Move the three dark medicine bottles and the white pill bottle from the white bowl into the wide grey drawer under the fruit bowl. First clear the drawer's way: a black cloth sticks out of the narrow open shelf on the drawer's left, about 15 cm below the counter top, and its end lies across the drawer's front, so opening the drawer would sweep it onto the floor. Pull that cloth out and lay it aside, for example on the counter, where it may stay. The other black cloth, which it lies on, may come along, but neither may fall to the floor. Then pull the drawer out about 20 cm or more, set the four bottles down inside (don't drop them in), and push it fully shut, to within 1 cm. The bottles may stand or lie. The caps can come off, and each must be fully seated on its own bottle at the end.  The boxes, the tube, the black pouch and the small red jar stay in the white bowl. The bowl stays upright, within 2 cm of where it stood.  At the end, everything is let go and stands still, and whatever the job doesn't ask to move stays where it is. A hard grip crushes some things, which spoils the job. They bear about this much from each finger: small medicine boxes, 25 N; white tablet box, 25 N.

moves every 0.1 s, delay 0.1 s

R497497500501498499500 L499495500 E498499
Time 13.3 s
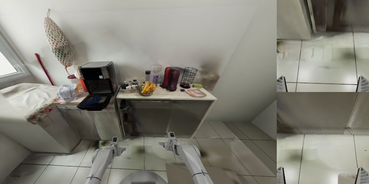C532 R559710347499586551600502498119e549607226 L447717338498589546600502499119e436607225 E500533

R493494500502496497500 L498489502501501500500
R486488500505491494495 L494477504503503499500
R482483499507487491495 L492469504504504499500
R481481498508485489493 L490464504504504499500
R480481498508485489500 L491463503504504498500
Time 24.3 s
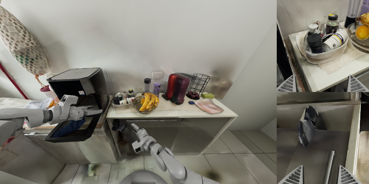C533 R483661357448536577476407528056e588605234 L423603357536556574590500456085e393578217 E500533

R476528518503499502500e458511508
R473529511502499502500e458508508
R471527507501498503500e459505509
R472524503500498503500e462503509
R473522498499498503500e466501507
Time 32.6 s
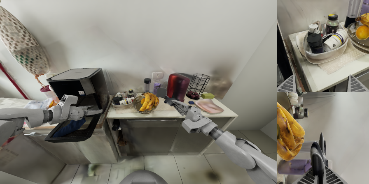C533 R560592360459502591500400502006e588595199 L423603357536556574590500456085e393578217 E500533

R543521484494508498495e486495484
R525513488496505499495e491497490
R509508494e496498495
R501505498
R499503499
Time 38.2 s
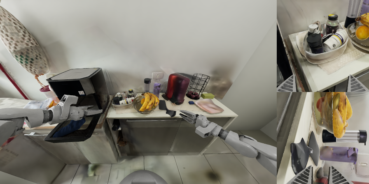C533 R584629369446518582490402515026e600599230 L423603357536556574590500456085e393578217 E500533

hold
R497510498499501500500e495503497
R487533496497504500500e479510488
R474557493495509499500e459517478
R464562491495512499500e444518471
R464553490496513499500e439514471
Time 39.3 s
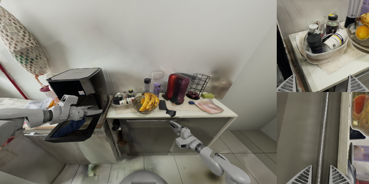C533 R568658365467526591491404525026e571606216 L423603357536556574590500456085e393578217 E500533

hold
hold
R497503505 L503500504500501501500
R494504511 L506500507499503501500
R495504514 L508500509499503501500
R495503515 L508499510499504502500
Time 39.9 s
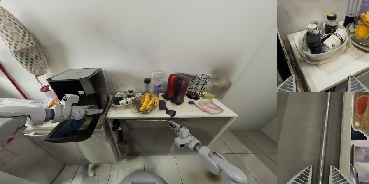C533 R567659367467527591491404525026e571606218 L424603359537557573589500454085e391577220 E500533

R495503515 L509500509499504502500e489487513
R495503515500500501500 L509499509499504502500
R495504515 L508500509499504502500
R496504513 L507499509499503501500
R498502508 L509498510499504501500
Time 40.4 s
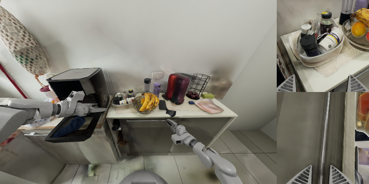C533 R564661373467526590491404525026e570608223 L428604363540560570586502449085e387572227 E500533

R500500504 L511498511499505501500e490483516
L511498511499505502500e489481516
L508499512499504503500
L510498512499504502500
L510497513499504502500
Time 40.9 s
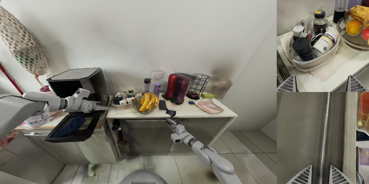C533 R564662375467526591492404525026e570608225 L433605368543563565582503443085e383565235 E500533

L507496510500503501500
R500500500499500500473 L506496510500503501500e494483511
R500500500499500500473 L510499510499505501500e494479515
R499499500500500500492 L508498512499505503500
R500500500500500500492 L509496512499504502500
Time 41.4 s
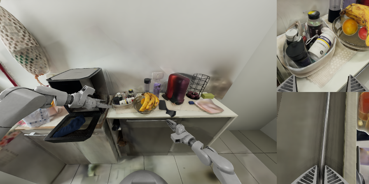C533 R564662375467527590492404525009e570608225 L437605373546566560578503437085e380559243 E500533

R500500500500500500491 L509495512500504502500
L509495513500505502500
L507495510500504501500
R500500494 L505493510500503501500
R500500488 L508497509499503501500
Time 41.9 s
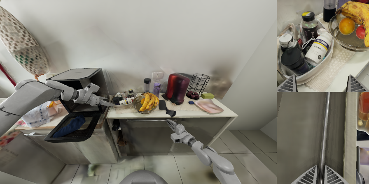C533 R564662375467527591492404525009e569608225 L441606378548568555573505432085e380553252 E500533

R500500484 L508495510500503501500
R499500483 L508493511500504501500
R499500483 L508495511500504501500
R500500483 L505492513501503502500
R500500483 L505494512500503502500
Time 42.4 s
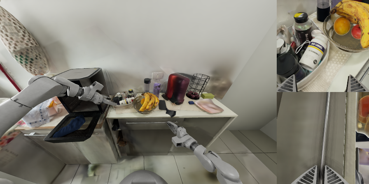C533 R564662368467527591491404525009e569607219 L446606381550571550568504427085e381549260 E500533

R500500483 L505494512500503502500
R500500483 L505493513501503502500
R499500483 L507494513501503502500
R499500483 L508495512500503501500
R500500482 L508494512500504501500
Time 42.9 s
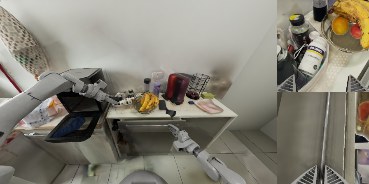C533 R564662361467527591492404525009e569605212 L449606386550573546564505423085e382547268 E500533

R500500482 L507494512500504502500
R499500483 L507494513500503501500
R499500483 L508494513500503501500
R499500483 L508495512500504501500
R499500483 L508496511501504501491
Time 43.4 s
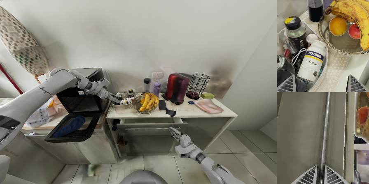C533 R564662353467527591492404525009e568603206 L453607390551575541559504419085e385545277 E500533

R499500483 L508498511501503502491
R499500482 L508501510499503502500
R499500482 L509501510499504501500
R499500483 L508499512500504501500
R500500483 L508500511500503501500
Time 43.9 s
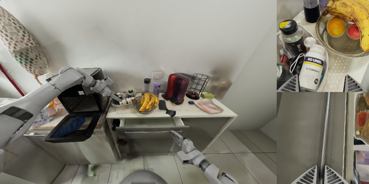C533 R564662346467527591492404525009e568600200 L456608394552577537553504416076e389544284 E500533

R499500483 L508500510500503501500
R499500483 L509501509500504502500e507489514
R499500483 L509501510500504502491e508487515
R499500483 L508496513500503501491
R500500483 L509498511500503501500
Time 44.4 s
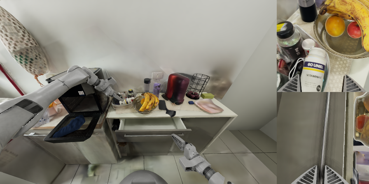C533 R564662338467527591492404525009e567597195 L460610398551579532548504413069e393541291 E500533

R499500482 L508501510500503501500
R499500482 L508502509499504501500
R499500483 L508503509499504502500e512487515
R499500483 L509501510500504502500e512485514
R499500483 L509495512501503501500
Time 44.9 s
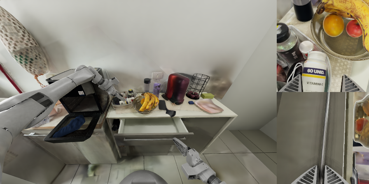C533 R564662331467527591492404525009e567594190 L463613402551582527543504410066e399538298 E500533

R499500489 L507496508
R499500490 L506500505500502500491
R500500488 L505503505499503501491
R500500487 L506503506499503502500e512488511
R499500488 L506501507e510486510
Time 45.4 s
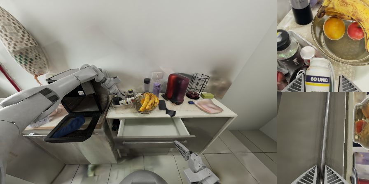C533 R564662325467527591492404525009e566591187 L466614405551582525539503408057e403535303 E500533

R499500489 L506495508501502500500
R500500490 L505496507
R499500491 L506500504500502500500
R499500492 L505502503499502501500
R499500493 L503502503e510490507
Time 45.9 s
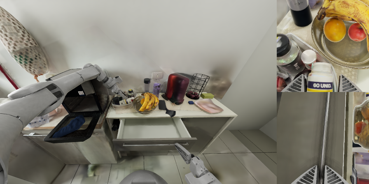C533 R564662321467527591492404525009e566589184 L468614408551583523537503407057e407531306 E500533

R499500493 L503500503500502501500e508489506
R499500493 L503495506
R499500493 L505497504
R499500494 L505500501
R499500495 L504500501500502500500
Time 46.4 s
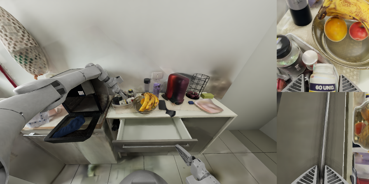C533 R564662319467527591492404525009e566588183 L469615410550583522536503407057e411528309 E500533

R499500495 L503501501e508491505
R499500495 L503501501e508490505
R499500495 L502494505501500501500
R499500495 L502496504
R499500495 L503499502499501500500
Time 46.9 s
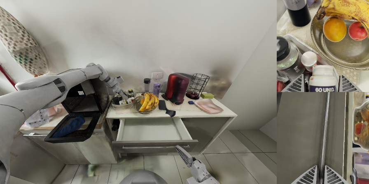C533 R564662318467527591492404525009e566587182 L470616410550584521534503406057e413526310 E500533

R499500495
R499500495 L502500501
R499500495 L501501501
R499500496 L501502501500501501500
R499500496 L501502501e508493504
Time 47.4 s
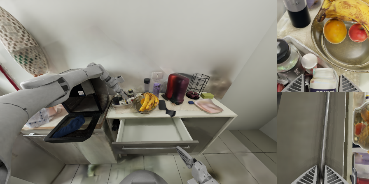C533 R564662316467527591492404525009e566587181 L471616411551584520534502406057e416525312 E500533

R499500496 L501501501e508492504
R499500496 L502494505
R499500497 L502496503
R499500498 L502499500
R499500498
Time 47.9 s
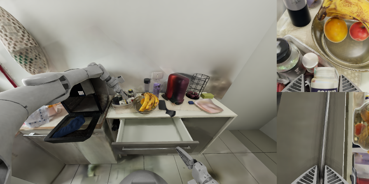C533 R564662316467527591492404525009e566586181 L470616411550584520533503406057e418524313 E500533

R499500498
R499500498
R499500498
R499500498
R499500498
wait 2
L502506500500501501500
L505511500
L506514500500502501500
L505515499
L505515500
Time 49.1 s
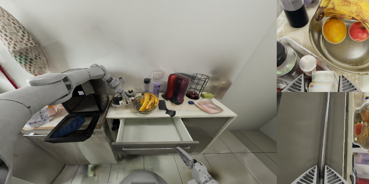C533 R564662316467527591492404525009e566586181 L473619411550584519531503405057e420525314 E500533

L504515502
L505516503
L505516502
L504514501
L501509501500501501492e509500503
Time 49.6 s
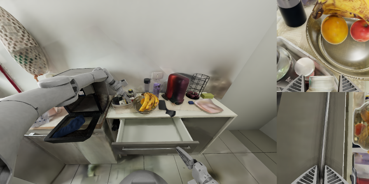C533 R564662316467527591492404525009e566586181 L477625412551584519531502405057e424528315 E500533

L499505500500500501492e506498502
L500498502501500500484
L499498501500500500484
L499500500500500500484
L500500500500500500492
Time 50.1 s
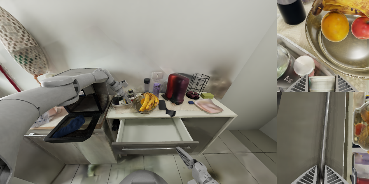C533 R564662316467527591492404525009e566586181 L477627412550585518531503405043e426527316 E500533

L500500500500500500492
L499494501500500500492
L499487500
L499471500
L498459500
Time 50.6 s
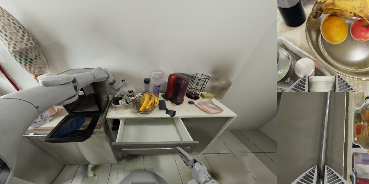C533 R564662316467527591492404525009e566586181 L477624412550585518530503405043e425525316 E500533

L503451497
L508448493
L520453482
L529459473
L532464467
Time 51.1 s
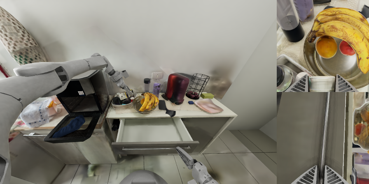C533 R564662316467527591492404525009e566586181 L483602407550585518530503405043e418514312 E500533

L532465467
L533466466
L534467466
L534467466
L534468466
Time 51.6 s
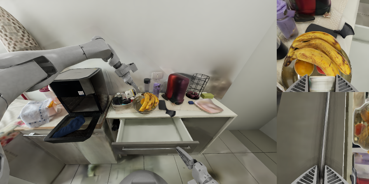C533 R564662316467527591492404525009e566586181 L501584389550585518530503405043e412507307 E500533

L535468465
L535469465
L535470465
L535471465e517475499
L527479472e515470495
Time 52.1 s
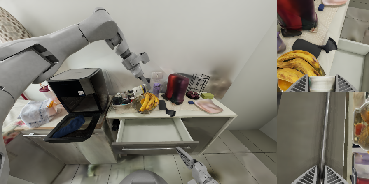C533 R564662316467527591492404525009e566586181 L519568372550584518531502405043e416502307 E500533

L517479487
L508488495
L502497498e503493498
Le501495498
L500498502
